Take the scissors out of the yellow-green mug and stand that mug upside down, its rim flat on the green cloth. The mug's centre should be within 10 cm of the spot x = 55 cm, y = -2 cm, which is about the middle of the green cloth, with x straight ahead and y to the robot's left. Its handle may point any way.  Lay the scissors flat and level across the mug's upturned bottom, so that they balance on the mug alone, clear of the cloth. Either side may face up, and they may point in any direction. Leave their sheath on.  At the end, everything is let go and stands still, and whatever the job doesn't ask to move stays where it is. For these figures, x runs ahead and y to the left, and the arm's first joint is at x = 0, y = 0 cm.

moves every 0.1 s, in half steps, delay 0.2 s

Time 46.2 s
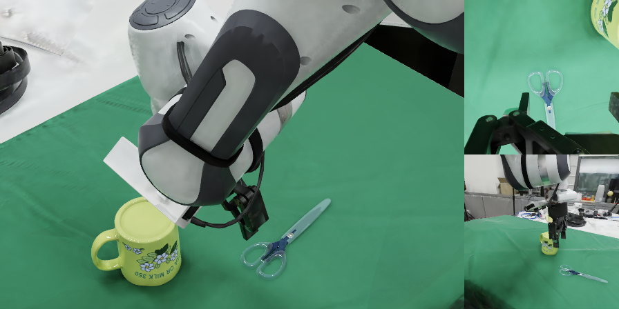C543 R499678408516598508434504575085e538533332

R527528513493486514500
R519526514493488509500
R510522513494490507500
R504522516494492507500
R504522516496492506500
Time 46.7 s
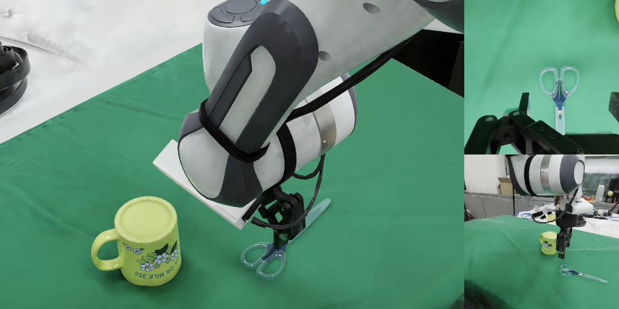C543 R507682408506600504430501571085e541533334

R504524516496492506500
R507524517494492507500
R507524517494492507500
R503520518496494506500
R501516517497494503500
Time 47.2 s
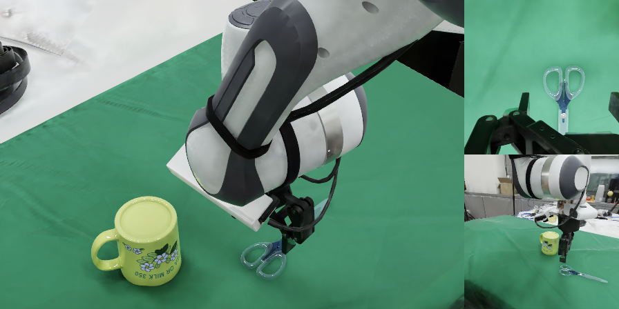C543 R509684407502600501428501569085e541534336

R495512515
R493510514
R493510514
R493510516
R493508516
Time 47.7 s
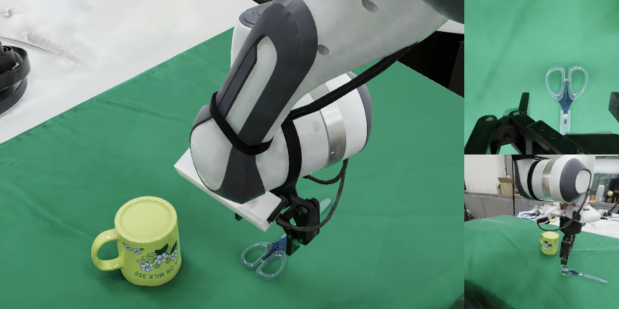C543 R510686408501600500427500568085e542534337

R496506517
R495504513
R497502508
hold
hold
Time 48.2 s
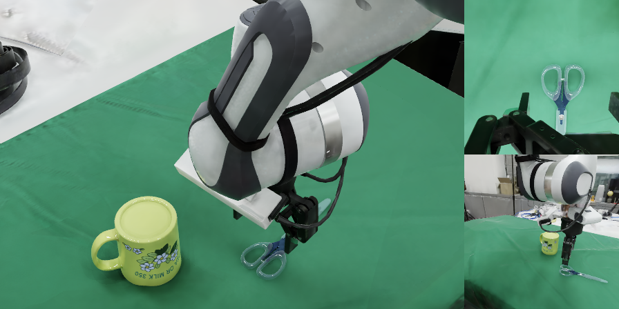C543 R509687410500600500426500567085e541535339

hold
R501498497
R501498497
R501498497
R501498497
R501498497
R501498497
R501498497
R501508497
R501520497
R499542498
R499558498
R497558503
R495556509
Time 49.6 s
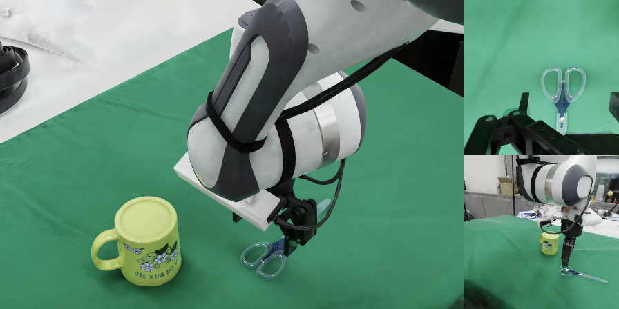C543 R510690409500600498426501567085e540537342

R494550511
R495544513
R495538513
R495534513
R496526512
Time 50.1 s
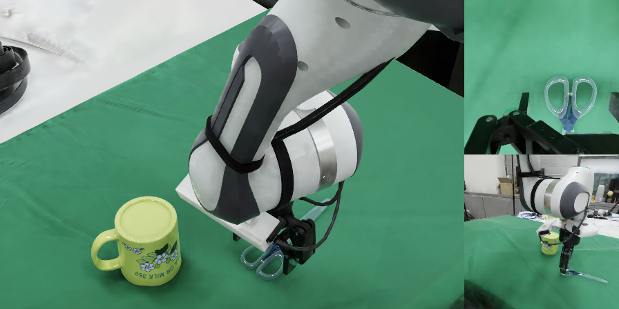C543 R509698408500600497426502567085e538540347

R496524512
R496524512
R498526512
R498522512
R497518510
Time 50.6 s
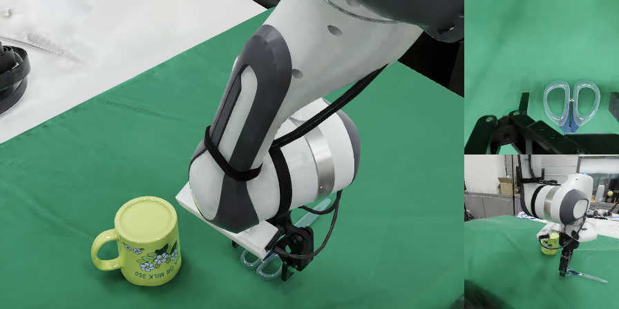C543 R509701408500600497426502567085e537542350

R498512512
R498508512506500500500
R498508512506500500500
R499508509
R500508506
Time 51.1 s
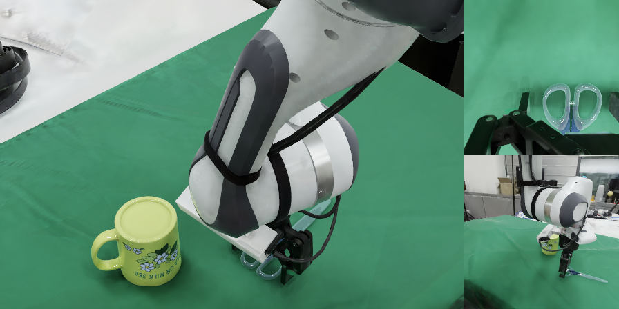C543 R509702409500600498426502567085e536543351

R502506504
hold
hold
hold
hold
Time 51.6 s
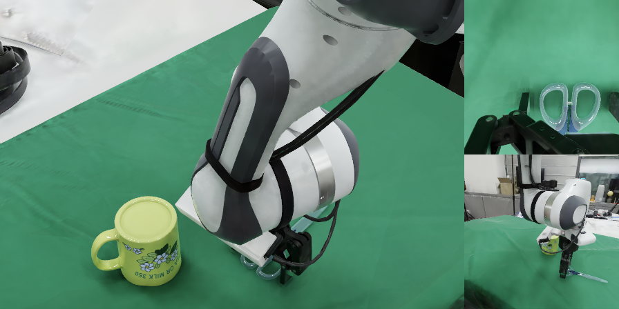C543 R509704409500600500426500567085e535544352

hold
R500498500500500500460
R500498500500500500460
R500498500500500500460
R500498500500500500460
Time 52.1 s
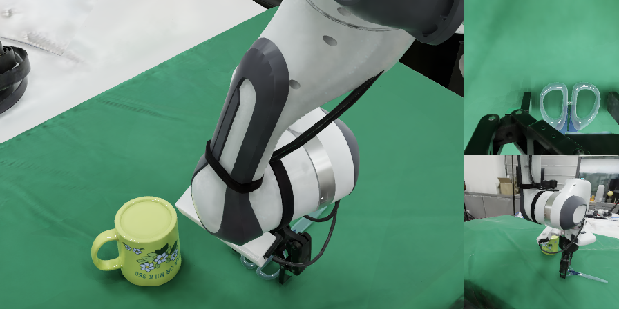C543 R509704410500600500426500567073e535544352

R504496494498500501460
R504498494497500499460
R504498494497500499460
R504498494497500499460
R504498494
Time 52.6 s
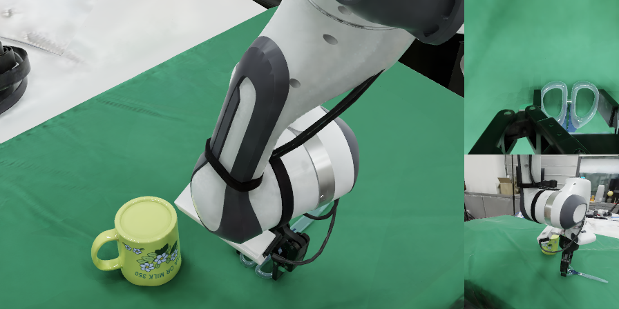C543 R509703410500600501426500567062e535544352

R504498494
R504498494
R504498494
R502486495
R502474495
R493444494
R482418494
R464386491
R446366485
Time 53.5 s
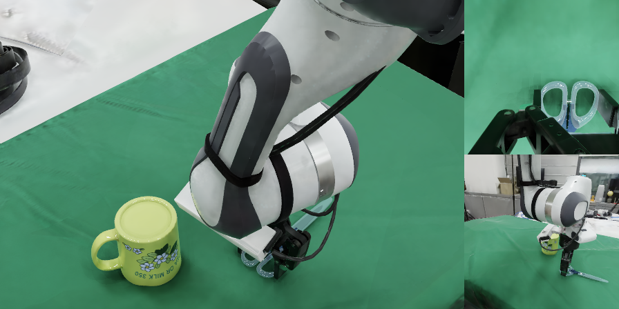C543 R509700410501600499426501567062e537541348

R426360478
R413364473
R406392471
R402418473
R408442475
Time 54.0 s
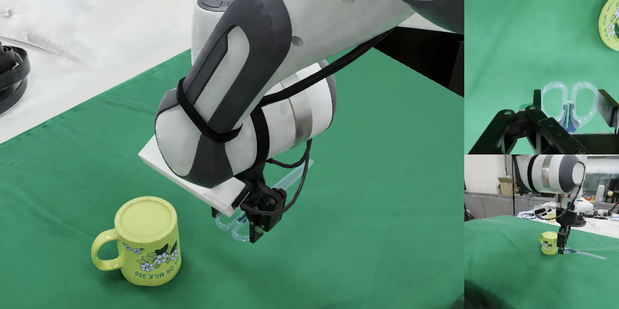C543 R499679409502600500426501567062e540534336

R405466479
R401478480
R395486481
R419494488
R416506489
